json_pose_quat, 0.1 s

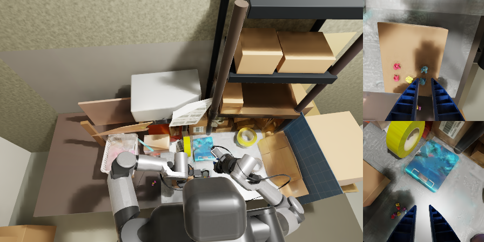R 347 -165 191, 45 23 -86, 59 -80 9, 19. L 277 45 107, 0 0 -100, -99 -11 0, 19. Camera 12 51 1300, 49 -3 -87, -7 -100 -1
{"right": {"position": [0.347, -0.165, 0.191], "rotation": [0.038, -0.913, -0.314, -0.257], "gripper": 0.019}, "left": {"position": [0.277, 0.045, 0.107], "rotation": [0.002, 0.744, -0.669, 0.000], "gripper": 0.019}}

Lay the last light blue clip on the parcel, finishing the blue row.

{"right": {"position": [0.322, -0.157, 0.138], "rotation": [0.019, -0.896, -0.415, -0.157], "gripper": 0.018}, "left": {"position": [0.274, 0.088, 0.131], "rotation": [0.000, 0.744, -0.668, 0.000]}}
